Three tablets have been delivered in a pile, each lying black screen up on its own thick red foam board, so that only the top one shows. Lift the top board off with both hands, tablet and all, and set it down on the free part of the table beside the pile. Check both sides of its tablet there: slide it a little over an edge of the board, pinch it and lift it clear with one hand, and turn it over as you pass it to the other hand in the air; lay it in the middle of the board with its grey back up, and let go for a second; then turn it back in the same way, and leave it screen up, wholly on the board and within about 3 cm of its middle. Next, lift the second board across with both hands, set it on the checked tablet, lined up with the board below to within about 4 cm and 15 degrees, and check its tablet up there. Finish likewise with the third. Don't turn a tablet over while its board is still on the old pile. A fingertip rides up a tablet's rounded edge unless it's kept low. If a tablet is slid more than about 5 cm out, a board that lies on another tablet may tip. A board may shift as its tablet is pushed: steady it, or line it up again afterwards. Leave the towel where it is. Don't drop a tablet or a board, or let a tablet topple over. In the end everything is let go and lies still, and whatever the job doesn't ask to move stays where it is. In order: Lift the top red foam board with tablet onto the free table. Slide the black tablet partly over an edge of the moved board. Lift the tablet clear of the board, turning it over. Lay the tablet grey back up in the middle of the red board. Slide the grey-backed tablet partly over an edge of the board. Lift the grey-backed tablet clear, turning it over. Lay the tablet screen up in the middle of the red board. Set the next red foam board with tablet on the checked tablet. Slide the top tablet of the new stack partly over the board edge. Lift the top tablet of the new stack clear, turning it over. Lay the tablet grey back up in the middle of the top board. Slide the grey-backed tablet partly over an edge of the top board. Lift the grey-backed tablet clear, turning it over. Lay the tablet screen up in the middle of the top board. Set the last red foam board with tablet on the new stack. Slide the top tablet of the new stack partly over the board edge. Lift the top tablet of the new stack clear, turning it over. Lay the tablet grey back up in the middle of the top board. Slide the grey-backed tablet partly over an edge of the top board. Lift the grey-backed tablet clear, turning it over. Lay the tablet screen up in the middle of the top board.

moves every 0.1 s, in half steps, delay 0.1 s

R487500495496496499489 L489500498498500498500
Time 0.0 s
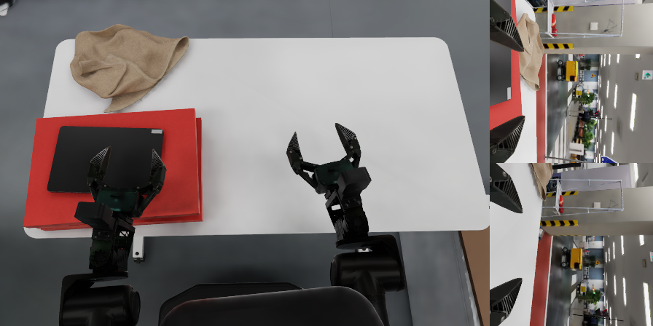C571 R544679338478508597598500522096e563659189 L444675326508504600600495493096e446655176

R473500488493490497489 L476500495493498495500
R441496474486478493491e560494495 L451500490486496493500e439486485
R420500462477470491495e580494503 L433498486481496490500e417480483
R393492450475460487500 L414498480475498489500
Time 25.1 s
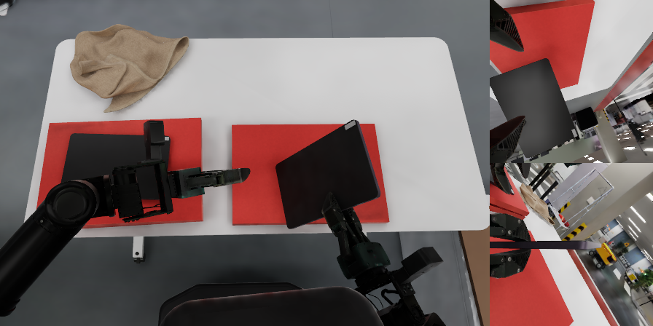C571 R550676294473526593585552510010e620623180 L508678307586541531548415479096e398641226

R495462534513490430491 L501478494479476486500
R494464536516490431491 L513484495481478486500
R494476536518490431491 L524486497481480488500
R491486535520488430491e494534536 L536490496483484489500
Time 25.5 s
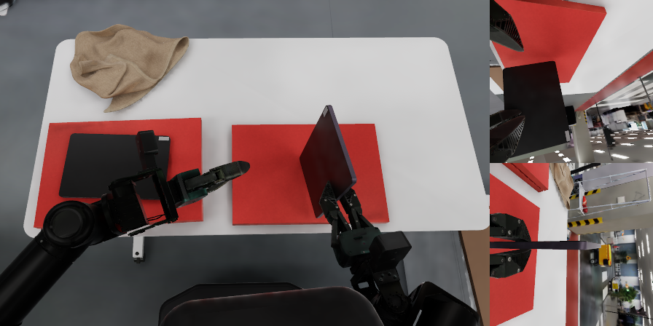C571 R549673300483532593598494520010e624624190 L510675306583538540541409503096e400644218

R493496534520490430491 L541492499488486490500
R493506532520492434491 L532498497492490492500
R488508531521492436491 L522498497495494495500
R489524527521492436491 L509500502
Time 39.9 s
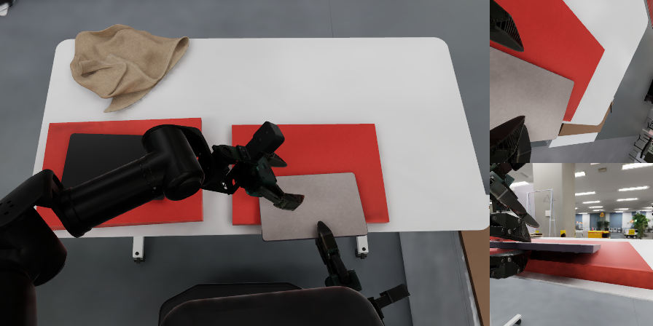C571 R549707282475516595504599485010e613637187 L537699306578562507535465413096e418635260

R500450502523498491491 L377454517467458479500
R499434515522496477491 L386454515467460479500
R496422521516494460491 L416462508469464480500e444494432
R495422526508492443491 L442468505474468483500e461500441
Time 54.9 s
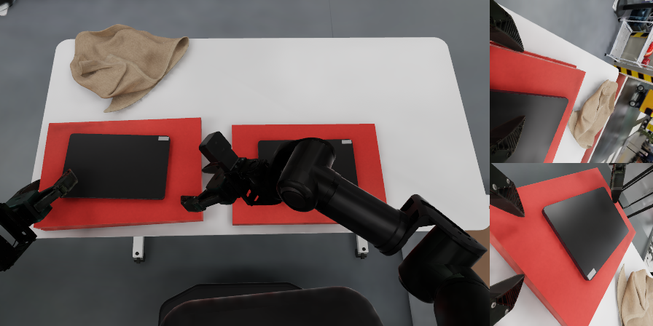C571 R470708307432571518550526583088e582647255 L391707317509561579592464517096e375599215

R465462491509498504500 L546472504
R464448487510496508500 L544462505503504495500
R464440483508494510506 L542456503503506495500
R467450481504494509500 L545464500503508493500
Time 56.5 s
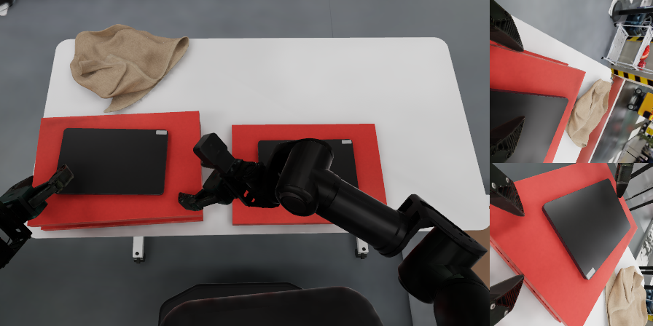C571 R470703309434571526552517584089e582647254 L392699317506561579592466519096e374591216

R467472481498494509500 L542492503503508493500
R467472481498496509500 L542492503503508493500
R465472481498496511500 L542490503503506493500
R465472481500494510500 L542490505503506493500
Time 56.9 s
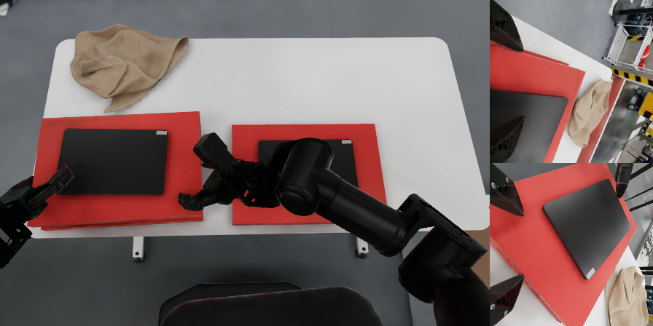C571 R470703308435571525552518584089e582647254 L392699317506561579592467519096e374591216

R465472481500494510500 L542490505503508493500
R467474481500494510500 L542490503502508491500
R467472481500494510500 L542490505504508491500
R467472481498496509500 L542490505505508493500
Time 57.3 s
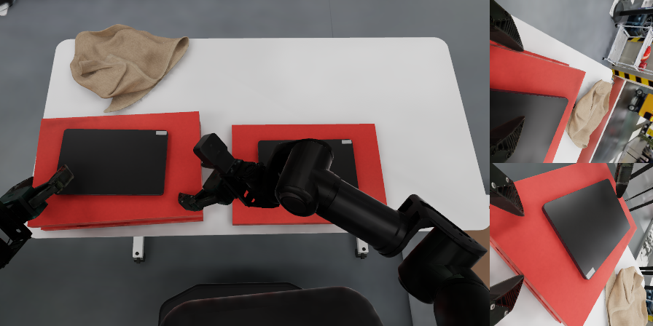C571 R469704308434571525552518584089e582647254 L392699317506562578592466519096e374590216

R465472481498496509500 L542490505505508493500
R465472481498494511500 L542492503503508493500
R465472481500494510500 L542492503503508493500
R465472481500494510500 L542492503503508493500
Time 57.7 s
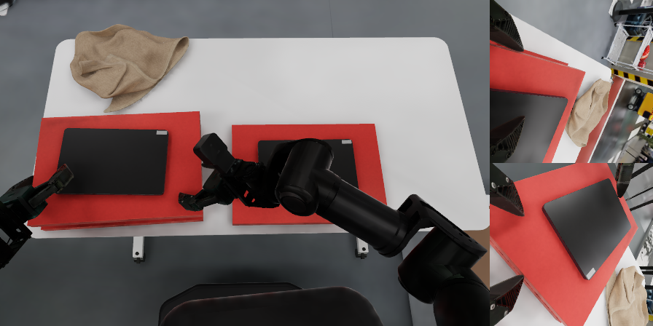C571 R470704308435571525552518584089e583647254 L392699317507561579592466519096e374590216

R475470481500494510500 L552490503503508493500
R486468483498496511500 L562488503503510493500
R513466483498496509500 L589486503503512493500
R533466485498496509500 L610484505503514493500
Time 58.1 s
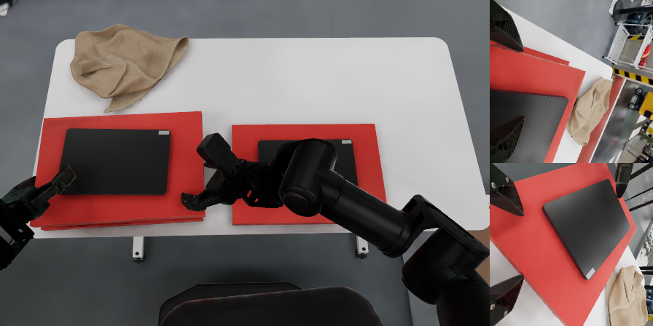C571 R473702308434571525552518584089e587646253 L395699317507562578593467518096e374591216

R546470486500496508500 L622482506504516491500
R548472483500496508500 L622482506504516491500
R539472483500496510500 L612482506504514491500
R538474486500496510500 L612480506504512491500
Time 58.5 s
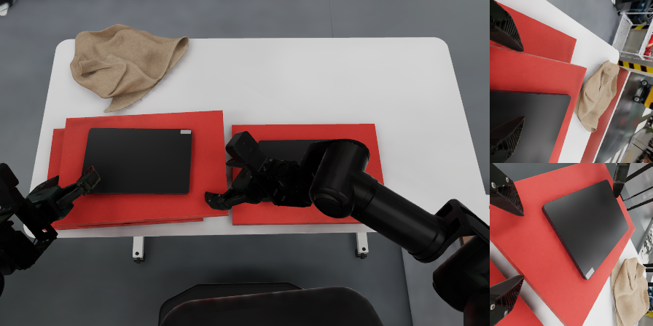C571 R488702309434571526552518584089e598643250 L411699316512562577593467513096e374596215

R540476485500496508500 L614480506505514493500
R540478487500496508500 L614480506506514490500
R540476487500496508500 L612480506506514490500
R542476487500496508500 L614480506504514491500
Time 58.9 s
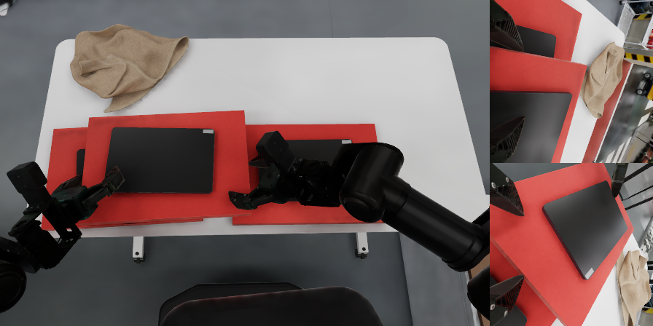C571 R502701309434571525552518583089e608638245 L425699316515562577594467508096e375602215

R538476488500496508500 L610476507504512491500
R538478488500496508500e536480468 L610474507506512490500
R542478487500494508500e537478465 L613476504504514491500
R538480486500496508500 L609476503504512491500
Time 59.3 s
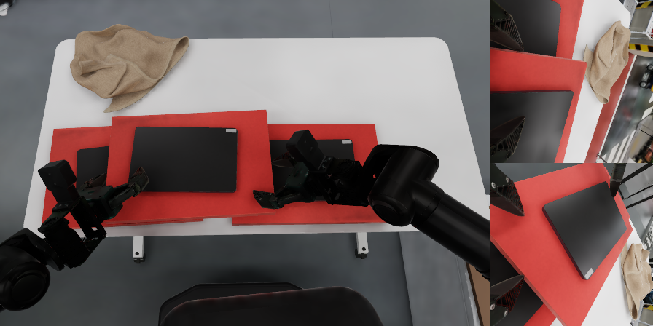C571 R514701309434571525552519583089e616633240 L437699317519563576594467504096e377610215

R538478488502496508500 L607476503506512490500
R542480487502496508500 L611478500504514491500
R538480488500496508500 L608478499502514491500
R539482490500496508500 L609474501504512491500e531558501
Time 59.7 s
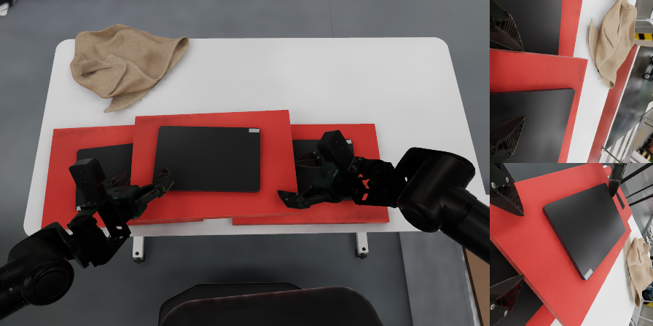C571 R528701309434571526552518583089e624626234 L451700317523563575594467499096e381619215

R543482491500496508500 L613474500504512491500e535562503
R541484489499496506500 L610474498504512489500
R541484491499496506500 L608474499504512491500
R541484493502496508500 L610474498504512491500
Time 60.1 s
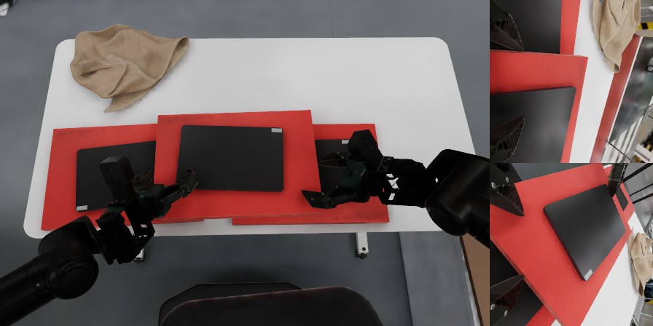C571 R543700309434571525552519583089e630617229 L467700318526563574594468495096e388630217

R541484493502496508500 L610474497504514489500
R539484491500496508500 L607476495502514489500
R539484491500496508500 L607480495502512491500
R537484492499496506500 L605478495502512491500
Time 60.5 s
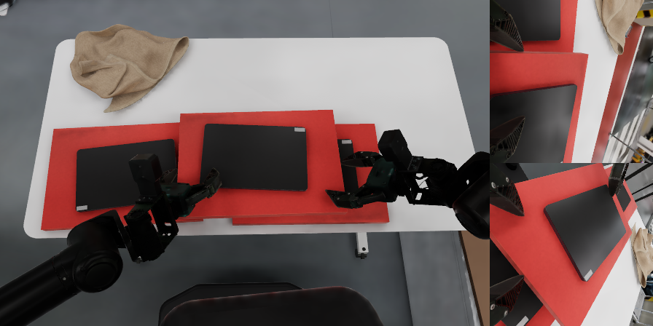C571 R556700309434571526552519583089e633611227 L480699318530562572594467490096e393637220

R537486492499496506500 L605478493502512491500
R538484496502496508500 L605478495502512491500
R536486494502496508500 L605480493502512489500
R534492495502496508500 L603484494502512491500e556540514
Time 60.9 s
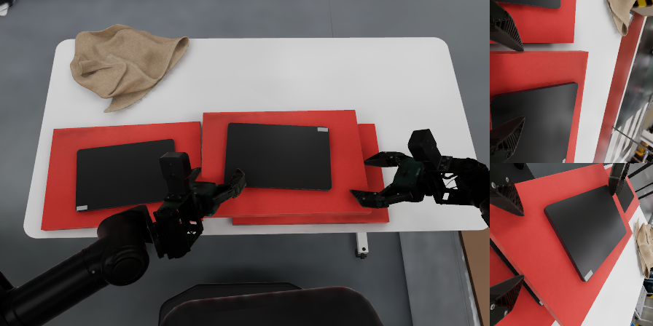C571 R570700309434571526553519583089e635606224 L494699318533562571593467486096e402645224

R534498495502496508500 L605490493502512491500e562540513
R519500494500496508500 L590486493502510489500
R505506495500496508500 L580492491500508490500
R499510496502494508500 L576500492500508492500
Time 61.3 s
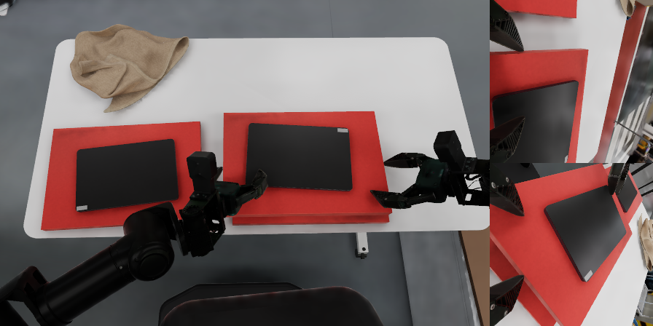C571 R583702309435571526553519582089e635605224 L507701318536562570593466483096e411651227

R489512494502494508500 L566504492500508492500
R476510495502496508500 L553502490502508491500
R466508495500496510500 L543496493502506491500
R464506496500494510500e491530498 L539496490500506492500
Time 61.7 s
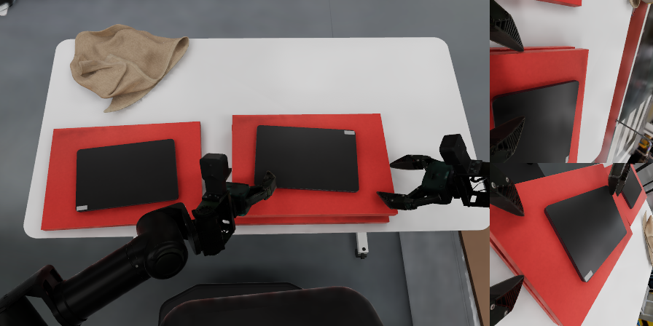C571 R587706309435571526554519582089e634607224 L511706319536562570593467482096e415653227

R466502495496494509500 L530494487502506491500
R469496497492496510500 L524496487502506491500
R479492498492496508500 L511494483500506492500
R491492498492496508500 L497492486498506492500
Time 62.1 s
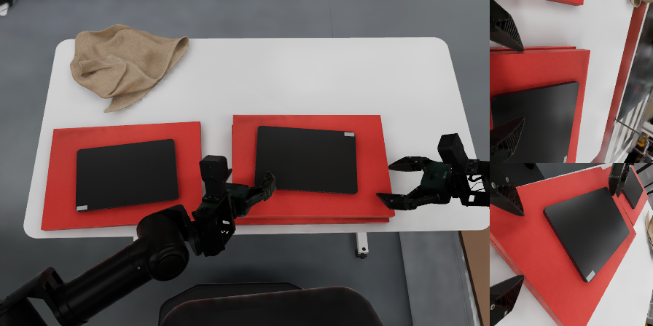C571 R587708309433571522552524582089e633611224 L511707318538560570592465481096e414653226

R502488500495496505500 L487486488499504494500
R513486503 L482480494
R515488503 L483484498
R519482504 L488480501
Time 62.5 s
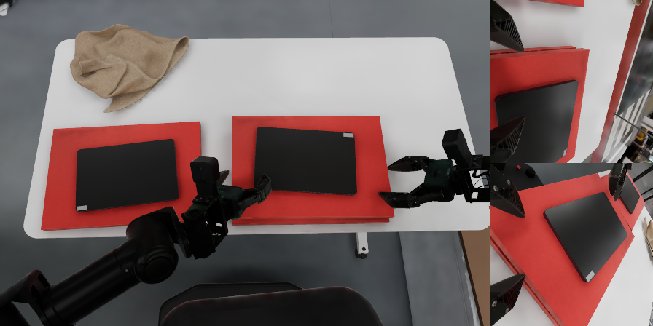C571 R587707308431570518550528582086e633611225 L509704317541560569590462479096e411651225

R521476502500502500514 L492476500
R515476503 L494480501
R506482501500500500496 L497486503
R502490498498498500494 L498492502
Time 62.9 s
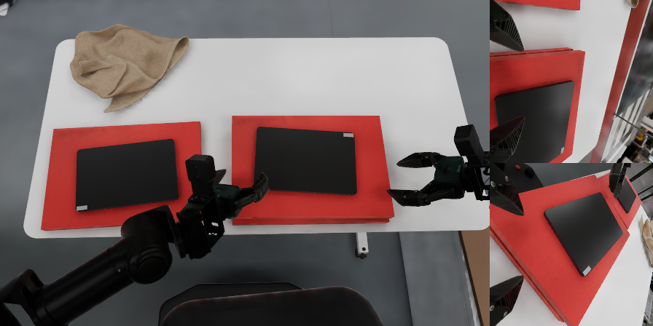C571 R590703309431570519551527582092e634609225 L507701316541560569590462479096e409650225

R502496498498500498493 L498494502
L498496502
L498496502
L498496502
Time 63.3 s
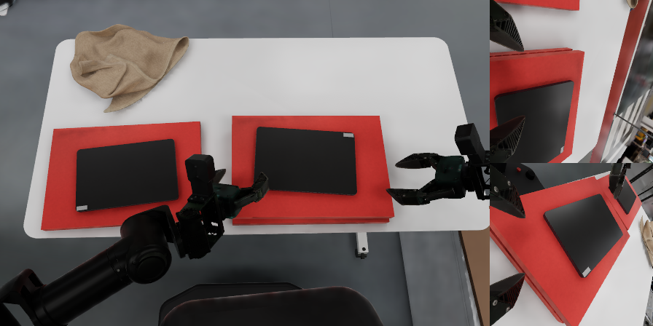C571 R590702309431570518550528582085e634608225 L507701316541560569590462479096e409650225

hold
hold
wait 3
R492496492499508506460 L507496503500506502500
R484494483497514513460 L513490505500510502500
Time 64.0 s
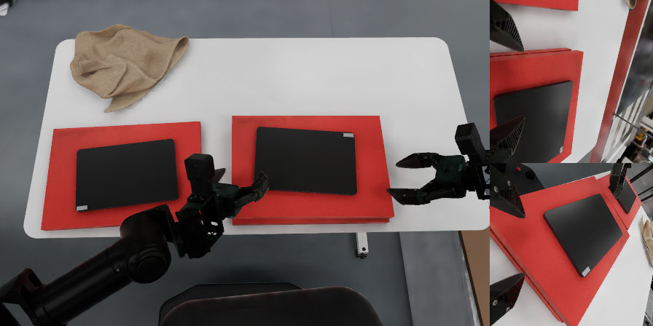C571 R590701309431569520551528581083e634607224 L507700317541560569590463479096e409649226

R469494460489528523460 L528480514503518503500
R454490449487542534475 L538478516503526505500
R450494429481546537489 L545480527504534507500
R448496421480548539500 L552486532504538507500
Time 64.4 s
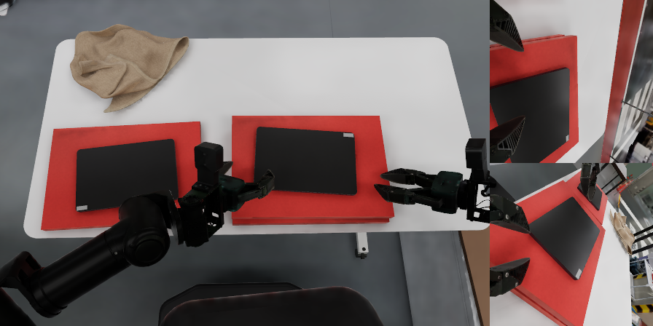C571 R582697304425556535562544565040e636600221 L513698318549561562587466464096e409647234

R444494422480548541500 L554490539506538507500
R444494420480548541500 L557494537504538507500
R442494423480548541500 L555498537504538507500
R439492427481550543500 L556496539506538507500
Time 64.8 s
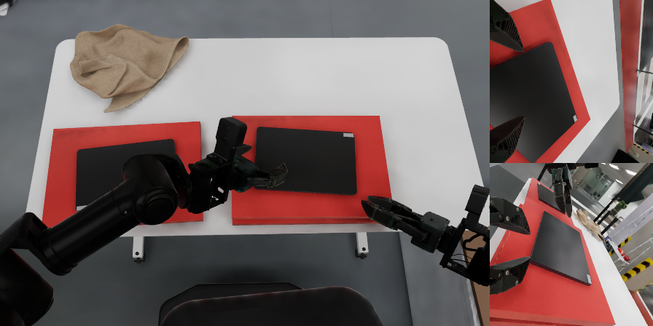C571 R571693290429536560563571531038e637596217 L526696325563563545573472437096e416642250

R438500442481550543500 L555498537504538509500
R438508452481550545500 L557496535504540509500
R441516472483552545500 L557496537504540509500
R441524482483552545500 L553500536504538509500
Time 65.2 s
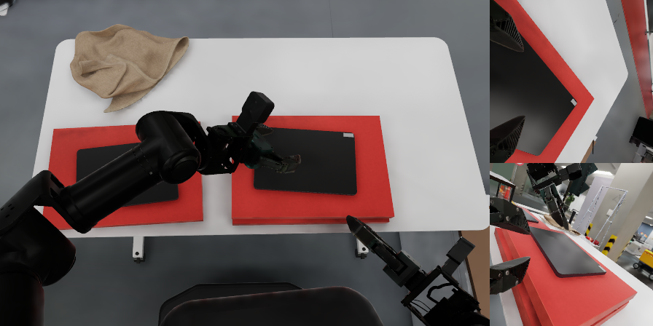C571 R560694282446526580544590501038e634608209 L537696331570566527553477418096e427635265

R443526490485552544500 L552504530504536509500
R443524490485552544500 L546506523504534507500
R451522498487542536500 L537514510504528507500
R459518507491532526500 L529522502504520507500
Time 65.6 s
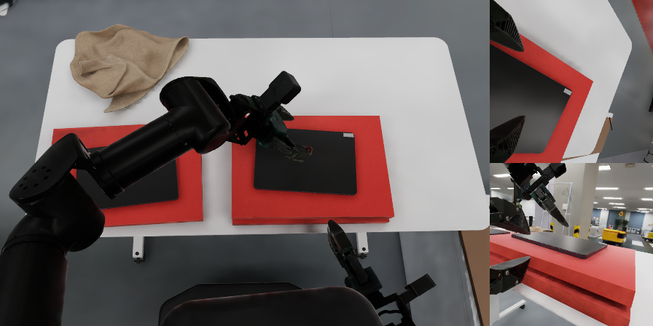C571 R550700281469522592513597481038e625627198 L546697336572569512533481407096e440627275

R476512520497516513500e459544472 L527524492501518506500
R484512522499506504500e475526487 L525524491501518504500
R496508521 L517518494501514504500
R495506515 L511514495500508502500
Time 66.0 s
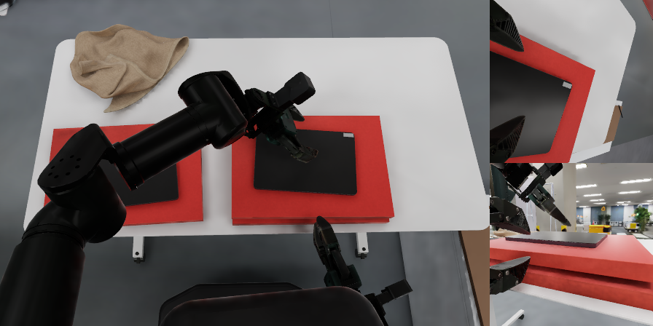C571 R546702284475523594506597478038e618635194 L550701334571570505523483404096e447625277

R498502509 L508506498
L502506498
L501504496
L501502496
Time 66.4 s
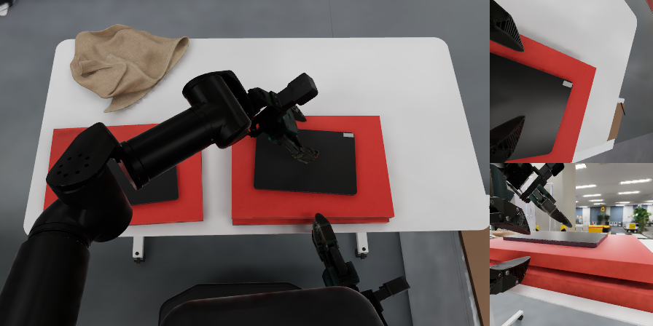C571 R546702286475522594506597479038e617636194 L551702334571571503521483404096e449624277

L501502496
L503504495
L501502496
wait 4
L503516495
L506534489
L504530471
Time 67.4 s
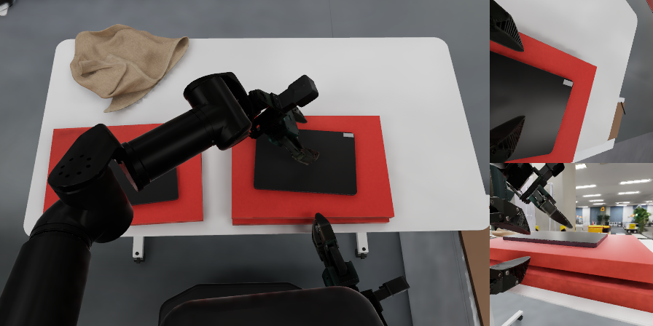C571 R546702286475522594506597479038e617636194 L552704334571570503521483404096e449625277

L501514457
L501506447
L502508442
L503512438
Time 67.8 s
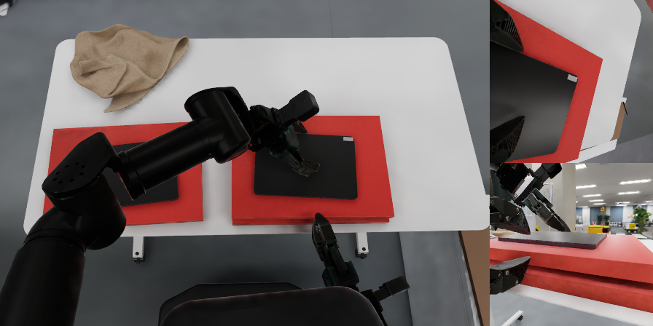C571 R546702286475522594506597479038e617636194 L552706327571571505522485404096e446628275

L502508434
L502506432494502501500
L502504432494504501500
L500508436494504499500
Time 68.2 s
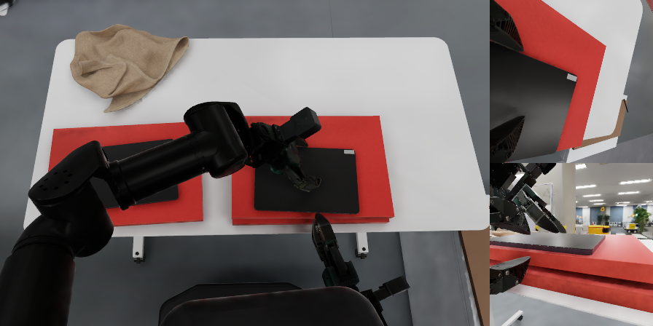C571 R546702286475522594506597479038e617636194 L552706318570571505522485404096e440631272

L501512447
L500512455
L500510463
L498506464
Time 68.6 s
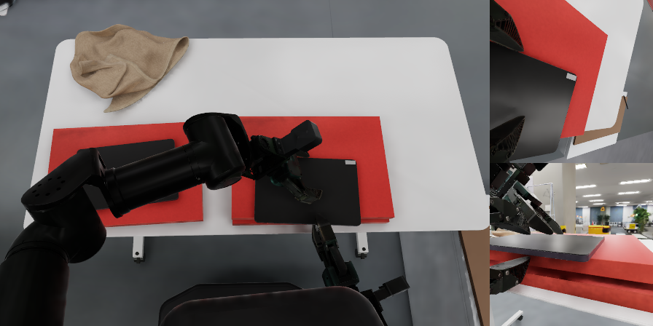C571 R546702286475522594506597479038e617636194 L553706312571570505521485403096e437633271

L498506464
L499506466
L499506467
L499504469
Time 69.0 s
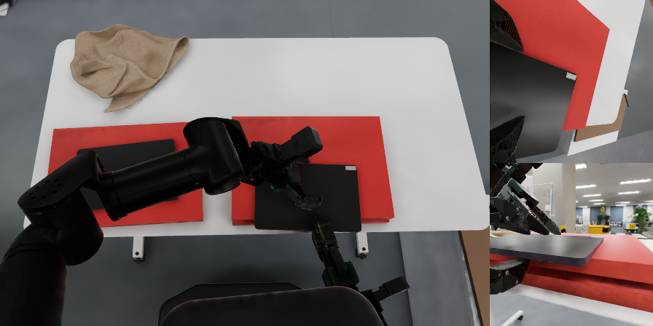C571 R546702286475522594506597479038e617636194 L552706308571571504521484403096e436633270

L499504469
L501504475
L500504480
L500506482
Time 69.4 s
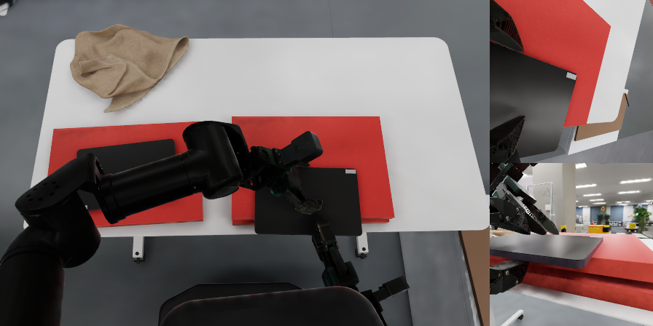C571 R546703286475523594506597478038e617636194 L552706306571571504521484404096e435634269

L502506481
L502506481
L500500500500500500500
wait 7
R500500498500500500462 L494490501
R500500498500500500462 L487478505
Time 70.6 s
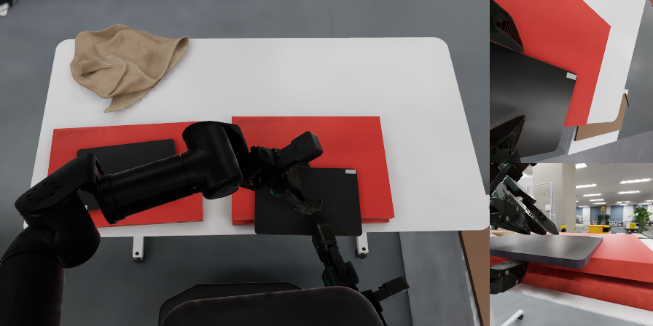C571 R546703286475523594506597478030e617636194 L552706305570571504521484404095e433633269

R500498498500500500471 L464454514495494497500
R501504496498500500483 L447438520490490494500
R499498494502500502484 L414434529482476485500
R499492494507500503484 L395434527475464479500
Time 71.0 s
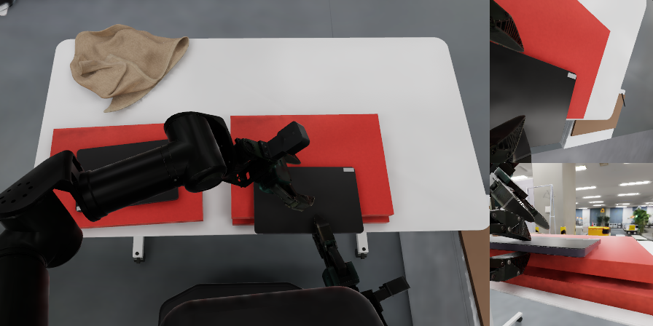C571 R546701286475520595506598480015e617636194 L544697306573568502525476406095e425631267

R498478492515500505486 L374446523469456478500
R498468490522498506490 L375446517466456477500
R500450498521496491491 L381450518466456477500e409498413
R502436510520494479491 L389454516467458479500e424494416
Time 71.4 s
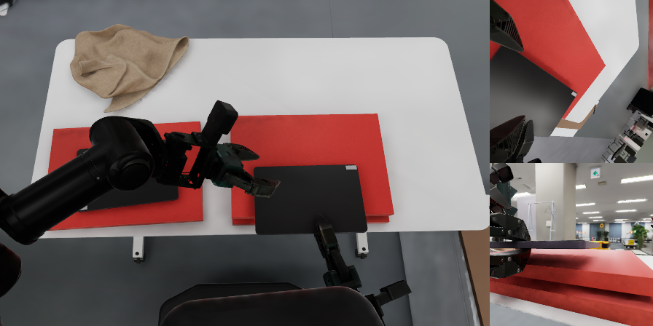C571 R547694286474507596507600494010e618635194 L518684309582555511546447429095e403630253

R505426515514490460491 L424460508471462480500
R507422521506488443491 L453468508476466483500
R507416523505486438491 L481472496476472485500
R507416523505486438491e549436536 L489476498479474486500
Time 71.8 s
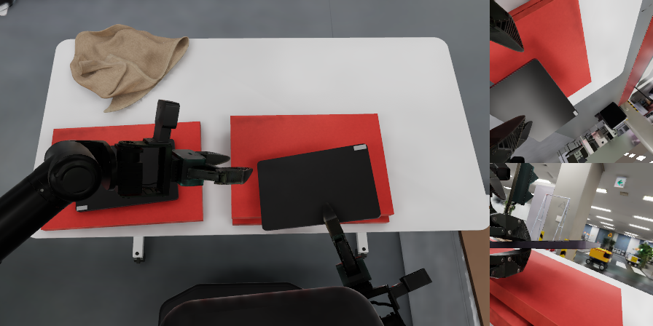C571 R548681290471511595538593501010e623630198 L508677309586548520551429451095e394629241

R509428525508488435491e542436534 L495474497479474486500
R506436527510490432491 L495476497479474486500
R500452529511490430491 L495476495479474486500
R497452533513488430491 L495476495479474486500
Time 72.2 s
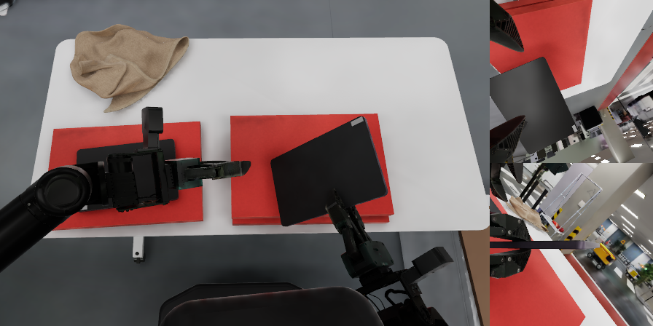C571 R549670294472523593577563508010e631618205 L508671309586542529549417474095e391629235

R497458533515490429491 L496476493479474486500
R495458534515490429491 L498476492479474486500
R491468535515490429491 L511482494481478488500
R491472535520488430491 L520488496483480489500
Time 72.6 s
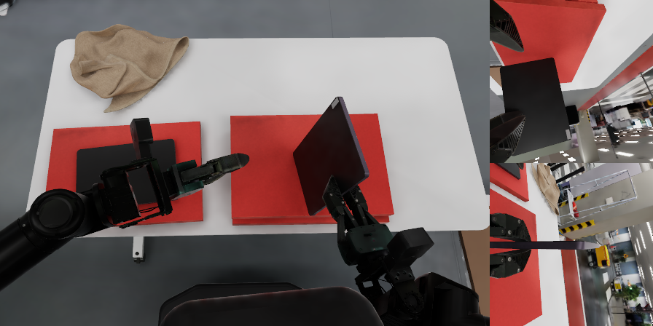C571 R549664301479530593598507519010e634611213 L508666308583539540542409499095e390631228

R493484534520490432491 L533490499485482489500
R493496534520490432491 L541494499486484491500
R491504533522490434491 L534496499490490494500
R490506531523492436491e466576503 L524496499495494495500
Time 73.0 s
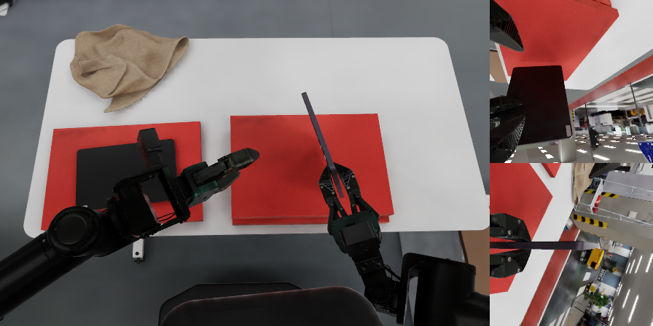C571 R548665306485527595588461525010e632615216 L514665308581538545537408511095e393636225

R487524525521492438491e458582503 L509498502
R486532521522492440491
R490542519520494442491
R487544517521494446491 L497500505
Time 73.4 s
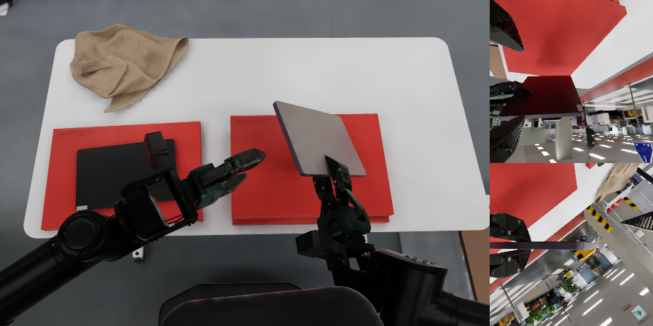C571 R547671311490518598558421521010e625629217 L516665307581537546535407513095e395638225

R488530513516494462491 L497500505
R491520506511496473491 L499500504
R497504503507498486491
R496498501
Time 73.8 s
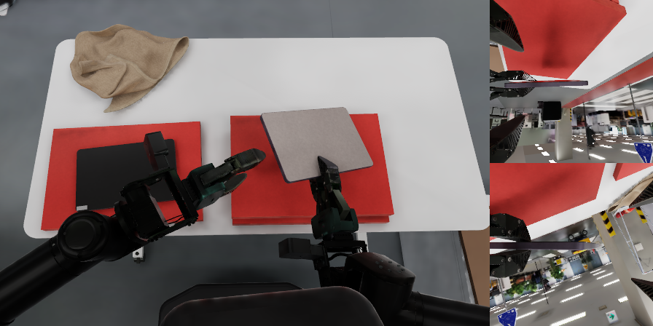C571 R546677314490512599536408515010e620636221 L516665307581537546535407513095e395638225

R498494502
R500492502
R500492502
R500494502
hold
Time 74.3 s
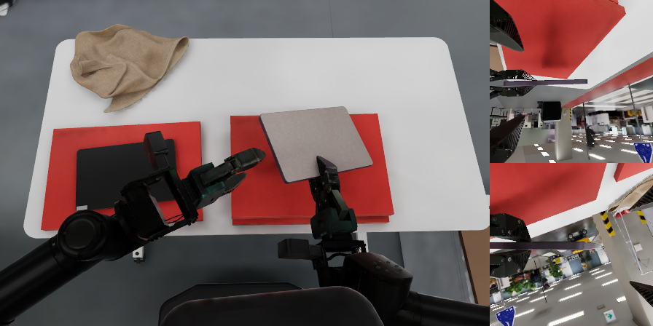C571 R545677314490511599535407514010e619636222 L516665308581537546535407513095e395638225

hold
hold
hold
L510504506500502500460
L521510512498502498460
